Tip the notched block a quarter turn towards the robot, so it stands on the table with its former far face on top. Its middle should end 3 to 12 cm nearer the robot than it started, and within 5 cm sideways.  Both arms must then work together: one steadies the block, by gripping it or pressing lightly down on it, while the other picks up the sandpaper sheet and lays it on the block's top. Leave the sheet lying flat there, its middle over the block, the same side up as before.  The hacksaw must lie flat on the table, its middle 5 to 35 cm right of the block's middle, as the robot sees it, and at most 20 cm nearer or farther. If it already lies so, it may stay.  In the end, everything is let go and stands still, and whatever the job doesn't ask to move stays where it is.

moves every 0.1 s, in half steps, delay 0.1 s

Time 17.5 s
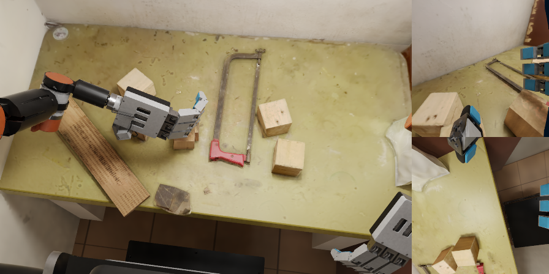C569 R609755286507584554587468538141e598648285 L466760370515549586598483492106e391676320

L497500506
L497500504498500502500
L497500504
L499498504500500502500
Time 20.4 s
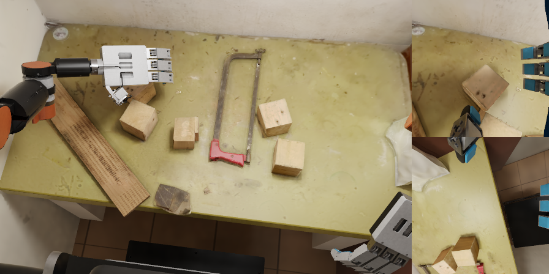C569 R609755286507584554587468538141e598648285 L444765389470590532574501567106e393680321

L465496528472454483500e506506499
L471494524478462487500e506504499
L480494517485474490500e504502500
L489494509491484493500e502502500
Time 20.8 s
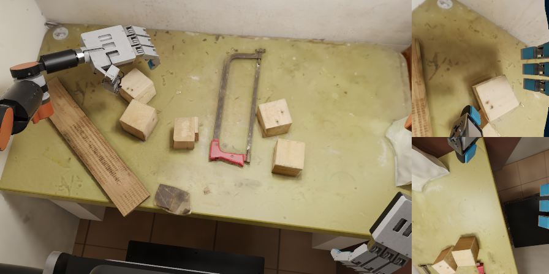C569 R609755286507584554587468538141e598648285 L437764395475597504550510586106e394681321

L497498504498494498500e502502500
hold
hold
hold
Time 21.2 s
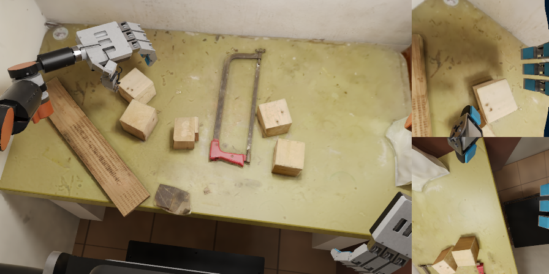C569 R609755286507584554587468538141e598648285 L436764396477597501546511588107e394682321

hold
L500514498500500500495
L500524498500500500495
L502528498
L502524498
L500522498
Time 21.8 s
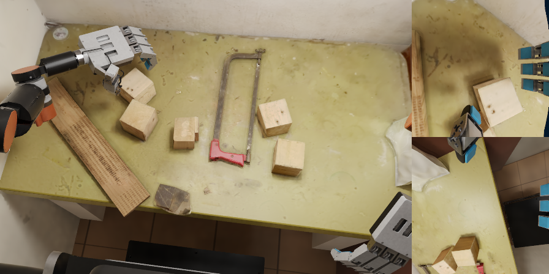C569 R609755286507584554587468538141e598648285 L436768395476597501547511588101e394685321

L500520500500498498494
L500518500500498498494e484510504
L498516500e484506504
L498512500
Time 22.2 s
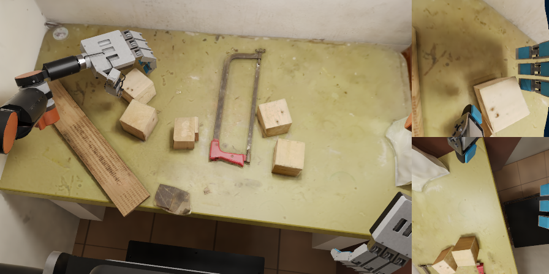C569 R609755286507584554587468538141e598648285 L436772395477597501546510588093e393688321

L500514500
L500512500
L500510500
L498510500
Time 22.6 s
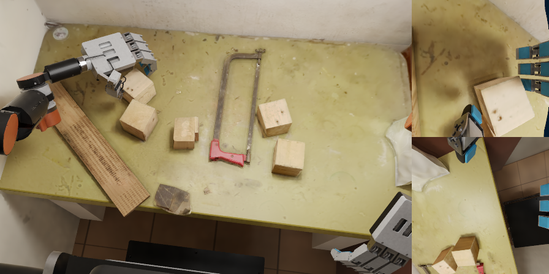C569 R609755286507584554587468538141e598648285 L436775395477597501546510588094e392690322

L498510500
L500508500
L500504500
L500504502
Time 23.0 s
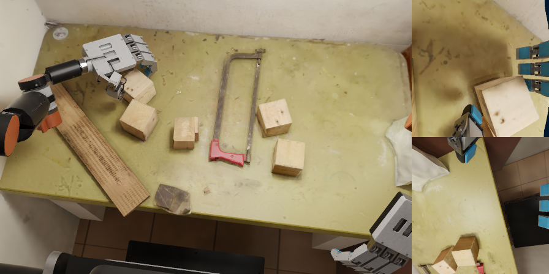C569 R609755286507584554587468538141e598648285 L436777395477597501546510588094e392692322

L500506502
L500506502e488502501
L500504502e488500503
L500502502
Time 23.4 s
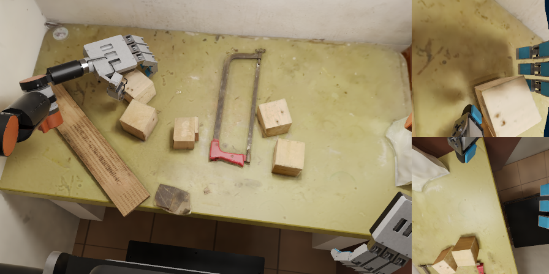C569 R609755286507584554587468538141e598648285 L437778395477597501546510588094e391693322

L500504502
L500504502
L500504502
L498504502
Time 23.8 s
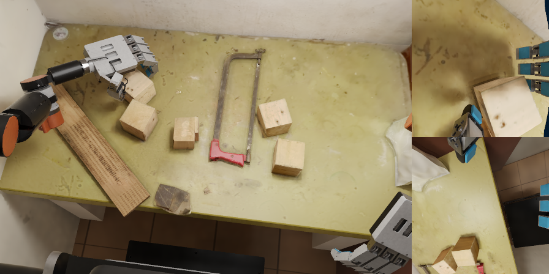C569 R609755286507584554587468538141e598648285 L437778395477597501546510588094e390694322

L500502502500500500463
L502500504500500500463
L502500504500500500506
L502502504
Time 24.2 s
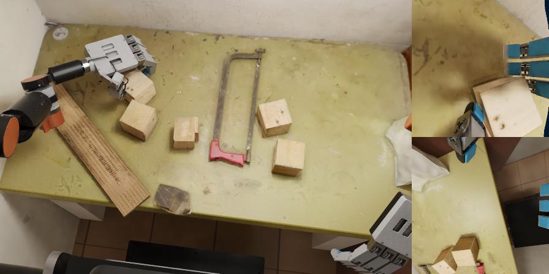C569 R609755286507584554587468538141e598648285 L437779396477597501546510588060e390695322

hold
L500500500500500500505
hold
hold
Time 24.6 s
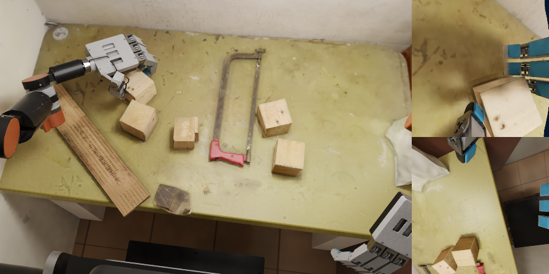C569 R609755286507584554587468538141e598648285 L438779396477597501546510588060e390696322

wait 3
L511498505500496500500
L521496507
L529494505500496500500
L528496501500494500500
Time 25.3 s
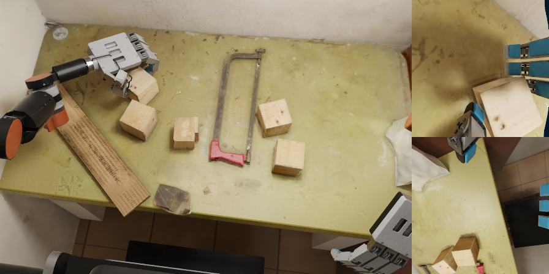C569 R609755286507584554587468538141e598648285 L440778397477597500544510589060e392696321

L530496498
L528498499500496500500
L528500497500494500500
L529498492
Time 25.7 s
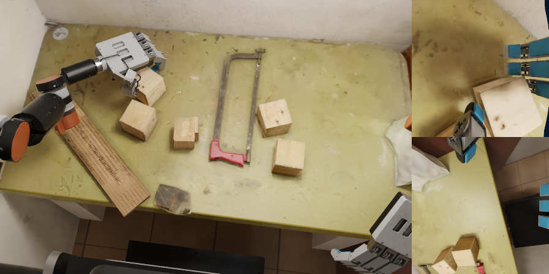C569 R609755286507584554587468538141e598648285 L446778397477597499540511591060e396695320

L525498493500496500500e504488498
L522500495e500490500
L522500495500496498500
L519504494
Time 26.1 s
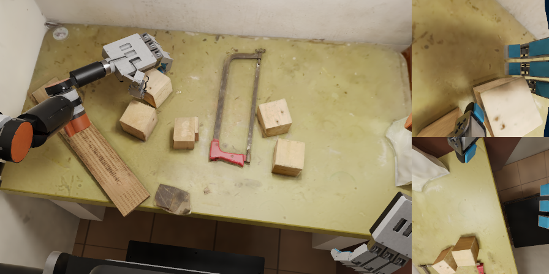C569 R609755286507584554587468538141e598648285 L450778396477597498537510592060e398693319

L521504493498496500500
L512502497500498500532
L506500497500500500532e492498503
L502500500500500500513e490498503
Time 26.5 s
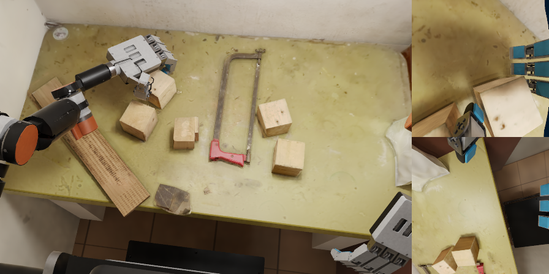C569 R609755286507584554587468538141e598648285 L453779395477597498536511593079e400693318

hold
hold
hold
L498490496500500500510
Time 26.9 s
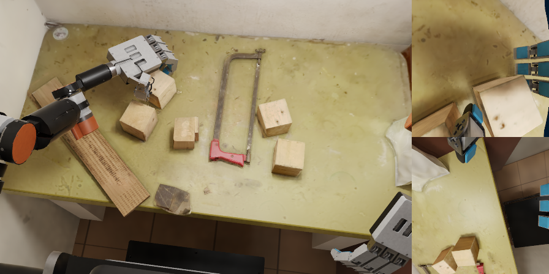C569 R609755286507584554587468538141e598648285 L454779395477597498535511593085e399693318

L495478491500500500510
L495480495500500500505
L498478498500500500521
L500474498500500500521e483472506
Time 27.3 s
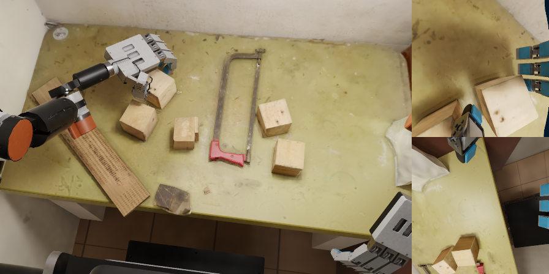C569 R609755286507584554587468538141e598648285 L452776394477597498535511593098e399688319

L502470500500500500510e479470507
L500470500
L500470500
L500470500
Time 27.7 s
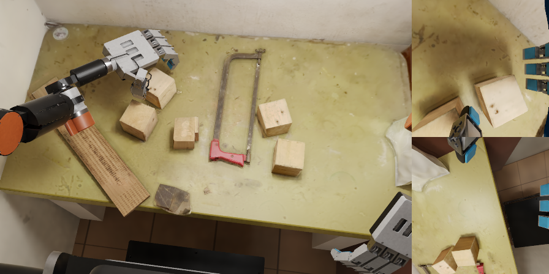C569 R609755286507584554587468538141e598648285 L453770394476597497535511593112e396682319

L498470500
L498480500
L500492502e484494504
Le486500504
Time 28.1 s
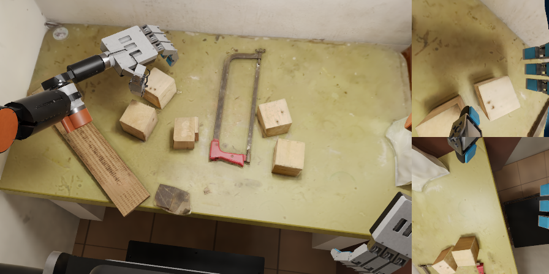C569 R609755286507584554587468538141e598648285 L452765394476597498535511593113e396677319

hold
hold
hold
hold
